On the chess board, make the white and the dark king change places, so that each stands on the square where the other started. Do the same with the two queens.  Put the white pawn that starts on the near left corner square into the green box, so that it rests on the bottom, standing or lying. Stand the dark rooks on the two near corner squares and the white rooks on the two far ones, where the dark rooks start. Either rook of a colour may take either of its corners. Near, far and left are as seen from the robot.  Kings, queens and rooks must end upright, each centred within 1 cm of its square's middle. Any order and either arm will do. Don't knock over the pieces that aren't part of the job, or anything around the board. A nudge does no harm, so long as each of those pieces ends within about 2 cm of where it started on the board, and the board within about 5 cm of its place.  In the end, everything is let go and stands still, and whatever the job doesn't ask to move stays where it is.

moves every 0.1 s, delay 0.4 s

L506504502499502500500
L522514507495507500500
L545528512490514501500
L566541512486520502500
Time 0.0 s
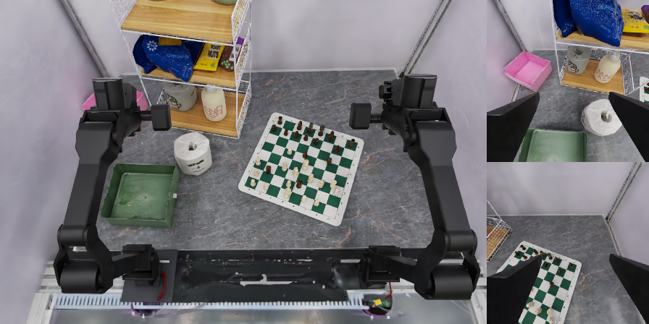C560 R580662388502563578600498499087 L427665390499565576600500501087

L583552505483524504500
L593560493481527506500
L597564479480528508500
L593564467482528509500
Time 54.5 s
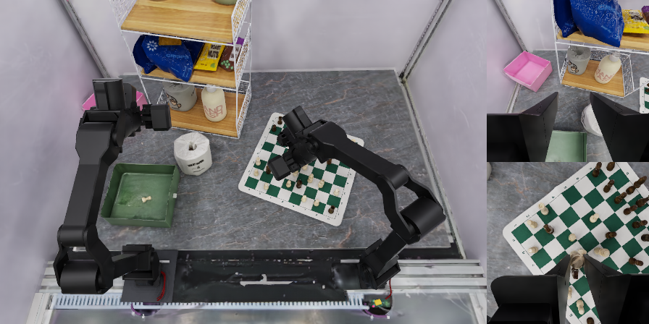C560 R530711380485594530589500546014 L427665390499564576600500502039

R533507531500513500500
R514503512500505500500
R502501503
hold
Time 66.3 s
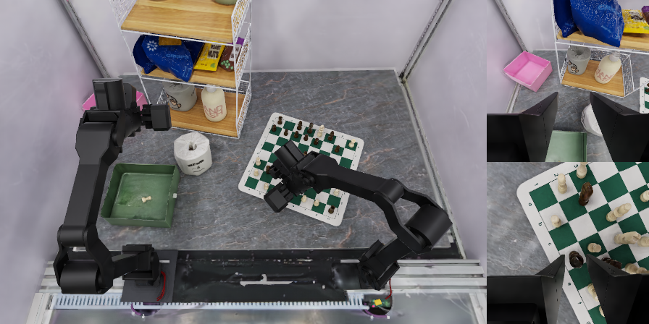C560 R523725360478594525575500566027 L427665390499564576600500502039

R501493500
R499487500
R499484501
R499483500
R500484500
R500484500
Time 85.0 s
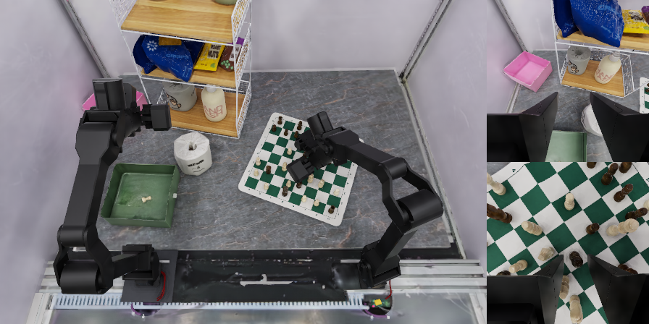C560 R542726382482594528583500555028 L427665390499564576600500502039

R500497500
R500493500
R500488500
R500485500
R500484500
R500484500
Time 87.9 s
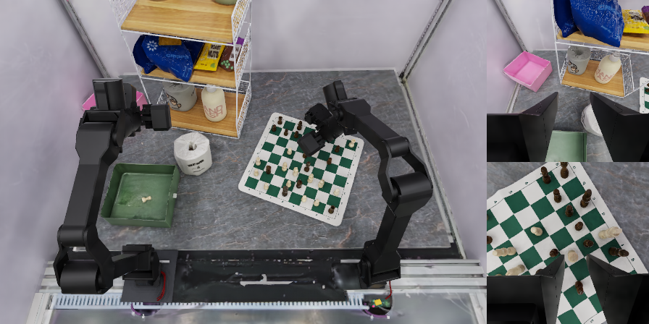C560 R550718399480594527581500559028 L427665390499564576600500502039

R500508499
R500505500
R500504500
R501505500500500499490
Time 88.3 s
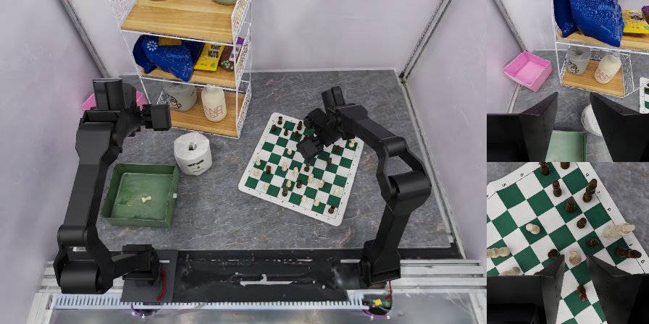C560 R550723399480594527581500559028 L427665390499564576600500502039

R500504499500500499490
R500502500500500500490
R501502499499500500492
R500500500500500500494
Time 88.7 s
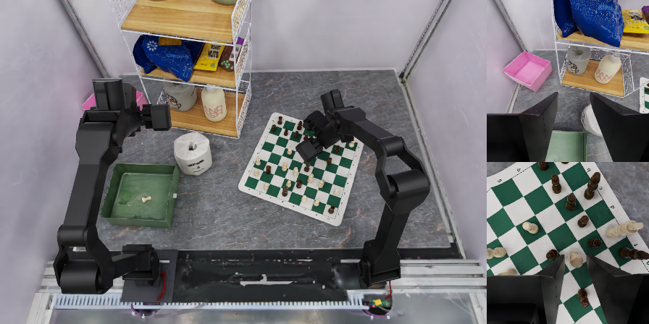C560 R549726399480594527581500559023 L427665390499564576600500502039

hold
hold
hold
R501496500500500500504
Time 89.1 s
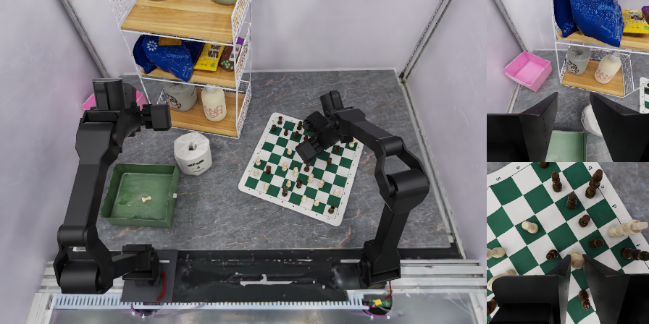C560 R549726399480594527581500559013 L427665390499564576600500502039

R499492499
R500487500
R500485501
R500484501
R500484500
R500486500
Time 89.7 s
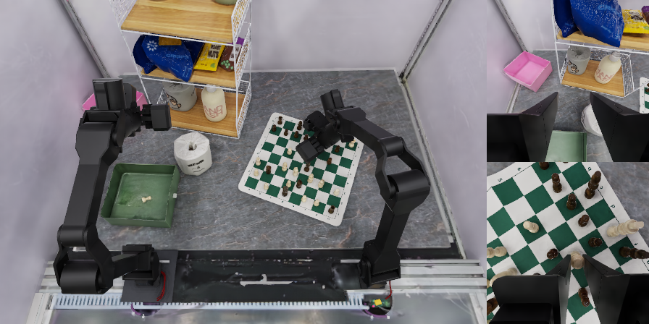C560 R549725398480594527581500559013 L427665390499564576600500502039

R500492501
R500497501
hold
hold
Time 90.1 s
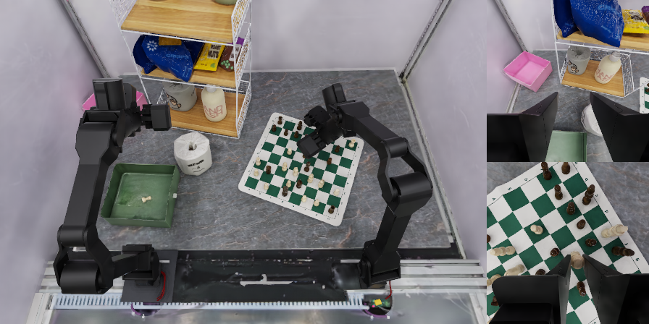C560 R549719398480594527581500559013 L427665390499564576600500502039

hold
R499500503500499500500
R498497510500494499500
R498496520499489499500
R497495527499484499500
R496495531500480499500
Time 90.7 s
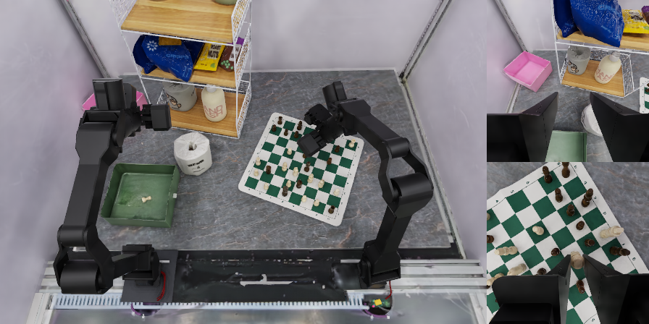C560 R549718399480594527581500559013 L427665390499564576600500502039

R498497531500479499500
R497499528501480500500
R499501524501482501500
R500502518501486501500
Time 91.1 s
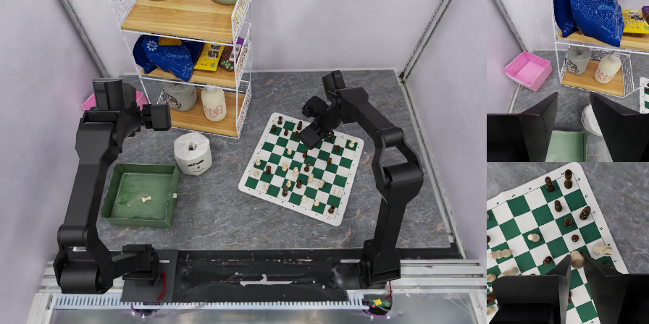C560 R548716408476595522567500574013 L427665390499564576600500502039

R500501511501491500500
R500501504500496500500
hold
hold
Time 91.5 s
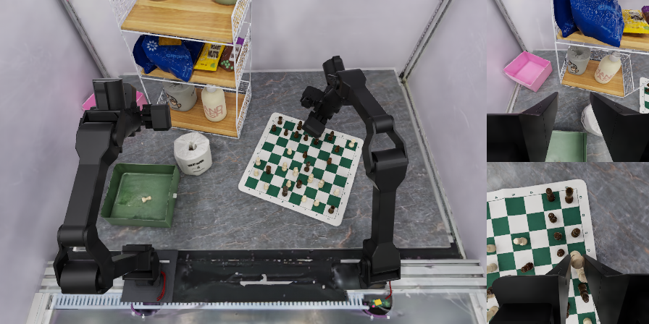C560 R548717418471594516546500589013 L427665390499564576600500502039

hold
hold
hold
hold
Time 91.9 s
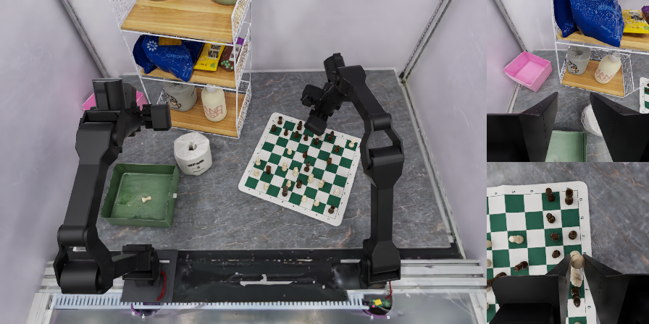C560 R548717419470594515544500590013 L427665390499564576600500502039

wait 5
R500506500
R500512500
R500515500
R499516500
R500514501
R500510500
R500506500
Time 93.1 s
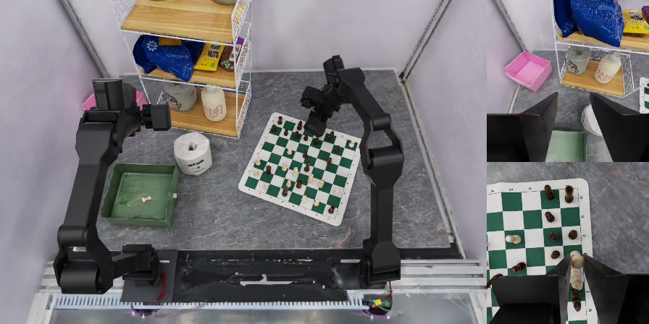C560 R548720419470594515544500590013 L427665390499564576600500502039

R500504500
R500504500
R500503500
R500501501501500500515
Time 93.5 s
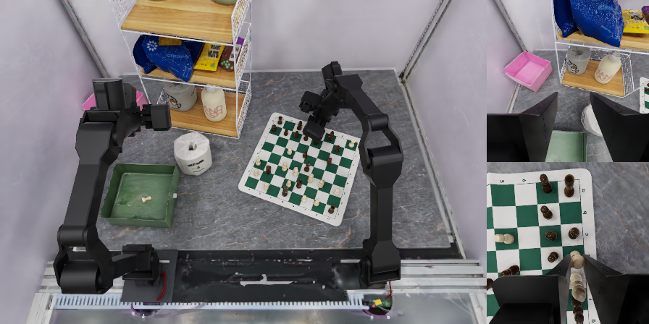C560 R548725419470594514544500590013 L427665390499564576600500502039

R500501500500500500515
R500501500500500500510
hold
hold
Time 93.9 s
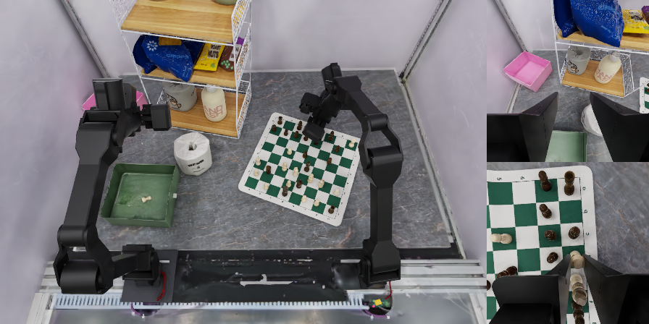C560 R548726419470594515544500590017 L427665390499564576600500502039

hold
hold
R500495500
R500492499
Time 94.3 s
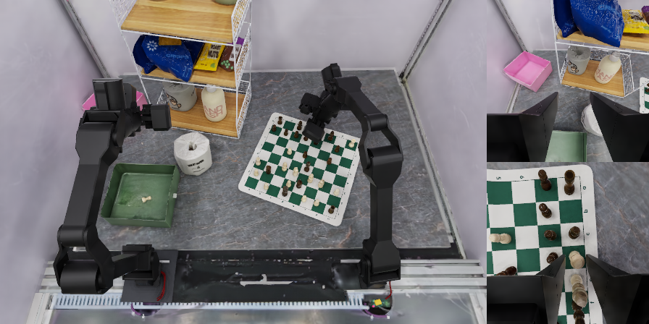C560 R548726419470594515544500590026 L427665390499564576600500502039

R501487500
R501485500
R500484500
R500485500
R500485501
R500487501
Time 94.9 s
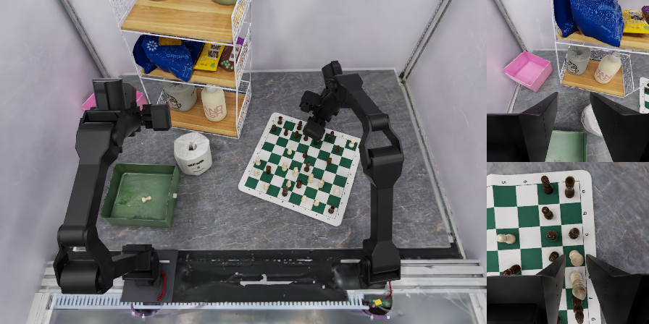C560 R548723419470594515544500590026 L427665390499564576600500502039

R500494500
hold
hold
hold
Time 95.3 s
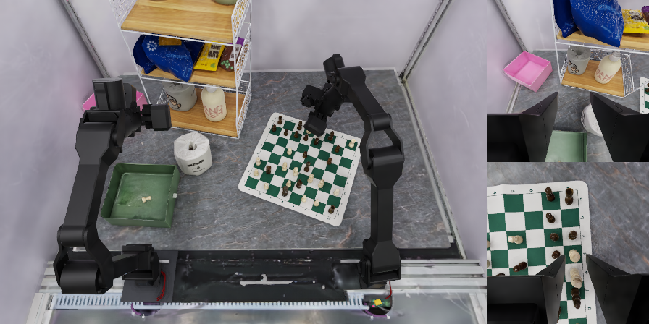C560 R548717419470594515544500590026 L427665390499564576600500502039

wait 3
R493502504501502501500
R476507514503506504500
R454511523505510507500
R441511526507513510500
R442510522506512511500
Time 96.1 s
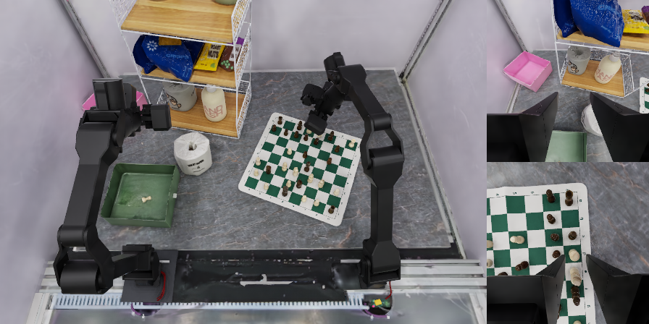C560 R547716419470594516544499590026 L427665390499564576600500502039

R460507514503508509500
R483503506501503504500
R497499502
hold
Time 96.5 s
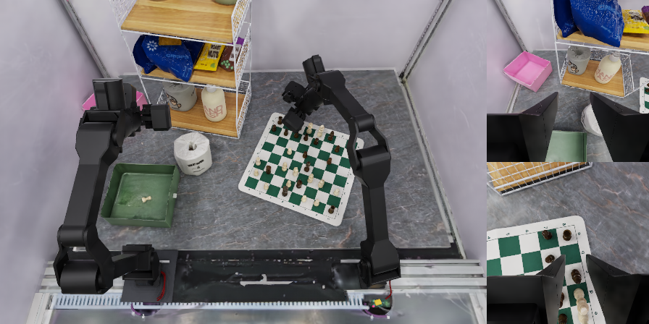C560 R527721428463588528558499581026 L427665390499564576600500502039

hold
hold
hold
hold
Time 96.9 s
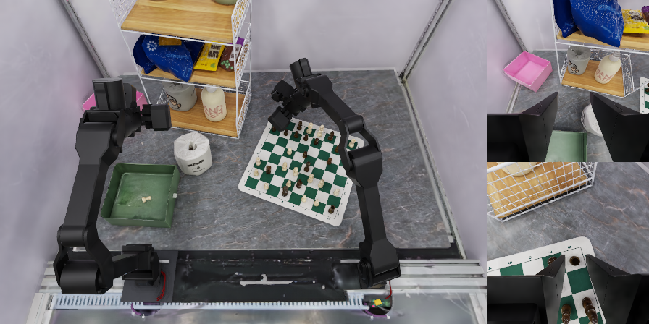C560 R522722430461587530560500580026 L427665390499564576600500502039

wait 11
R500506500
R500512501
R500515500
R500515501
R500511501
R501508500
R501505500500500500491
R500504500500500500491
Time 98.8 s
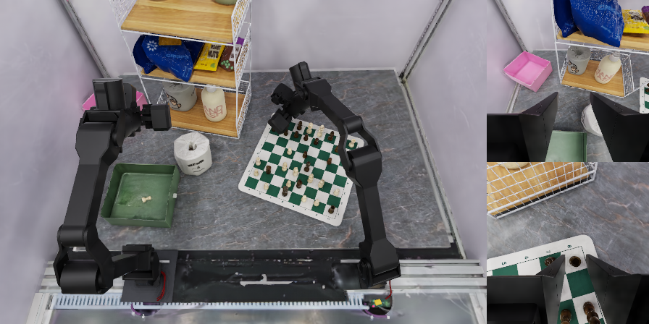C560 R522726430461587530560500580026 L427665390499564576600500502039

R499501500500500500488
R500500500500500500492
hold
hold
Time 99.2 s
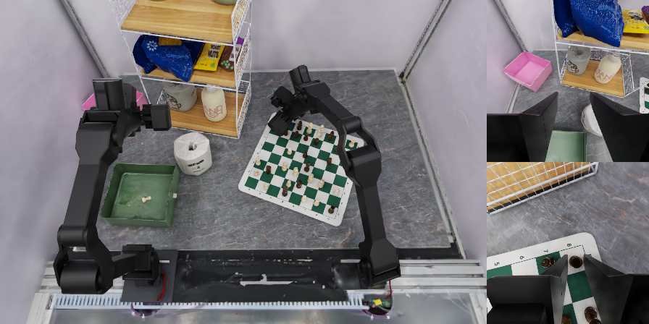C560 R522729430461587530560500580018 L427665390499564576600500502039

hold
hold
R500496500
R500492500
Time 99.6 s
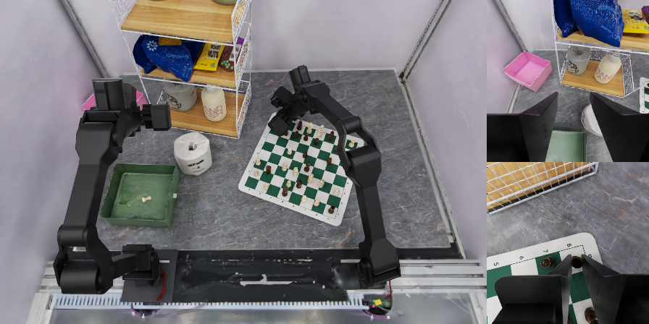C560 R522729430461587530560500580010 L427665390499564576600500502039

R500488500
R500485500
R500484499
R500484500
R499484500
R500487500
R500493499
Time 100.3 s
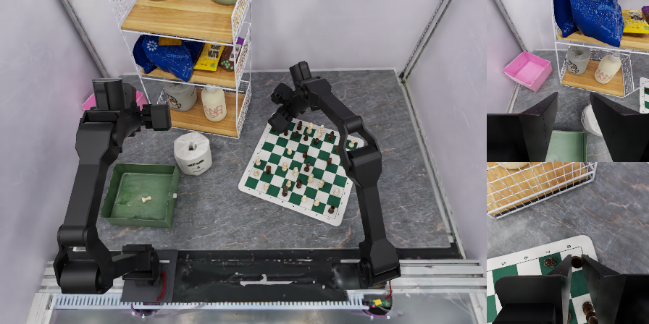C560 R523723430461587530560500580010 L427665390499564576600500502039

R500497500
hold
hold
hold
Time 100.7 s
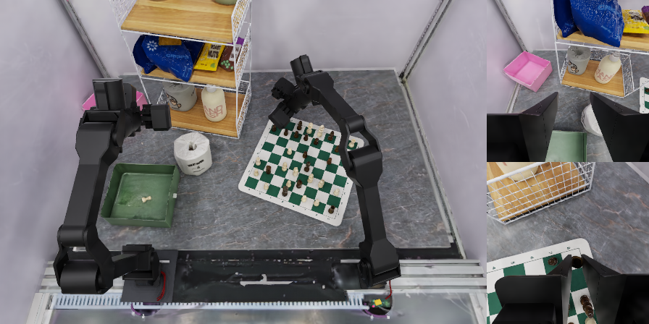C560 R523719430461587530560500580010 L427665390499564576600500502039

hold
hold
hold
hold
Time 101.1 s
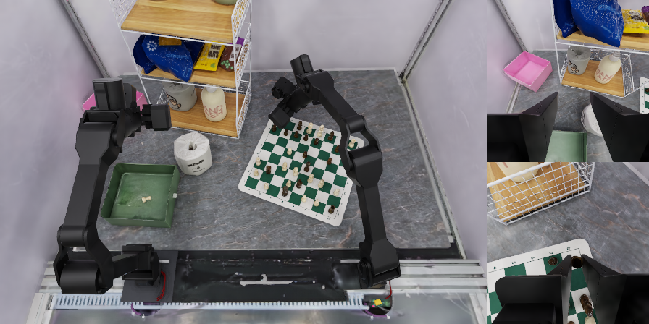C560 R523718430461587530560500580010 L427665390499565576600500502039

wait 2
R497500497
R490499491
R480499480499501500500
R472499470
R467498461499502499500
R466500453498502499500
R466500446499503500500
R470502441
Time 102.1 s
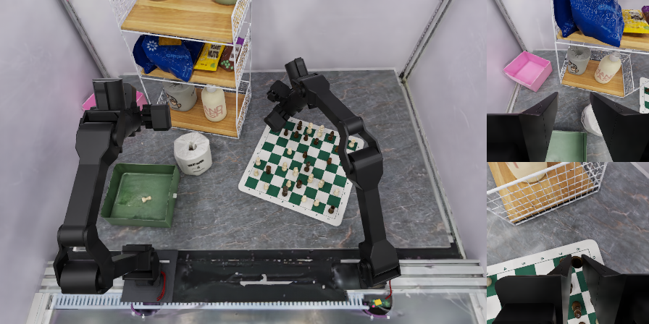C560 R516718423461587530561500579010 L427665390499565576600500502039

R476503438500502500500
R481504439500503500500
R487506443500503501500
R493506449
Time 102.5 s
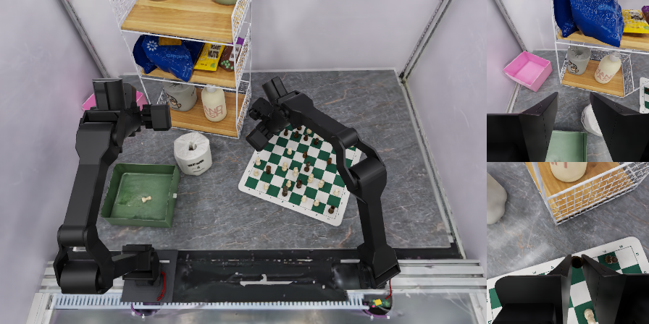C560 R503717402463588530563500577010 L427665390499565576600500502039

R498506458500502501500
R499504467
R500504481
R500502492
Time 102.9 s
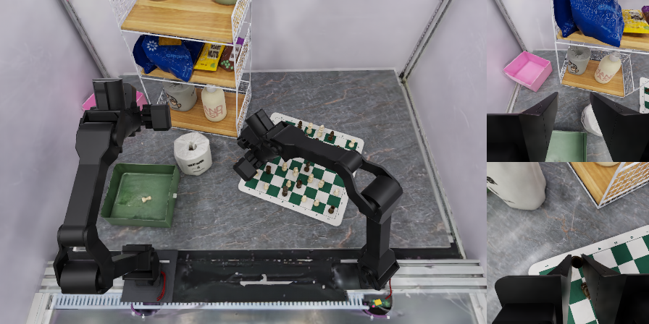C560 R497718382463587532566500576010 L427665390499565576600500502039

hold
hold
hold
hold
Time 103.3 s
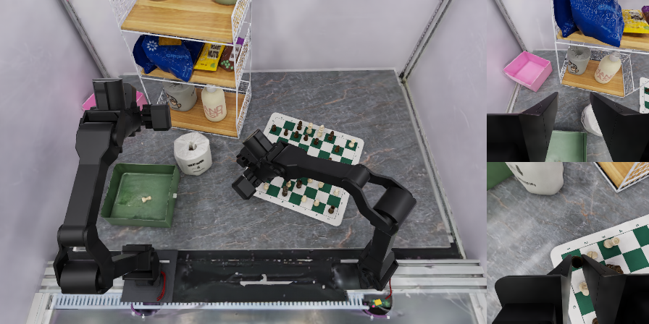C560 R497720370463587532566500575010 L427665390499565576600500502039

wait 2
R500506500
R500512501
R501516500
R501515500
R500513501
R500510501
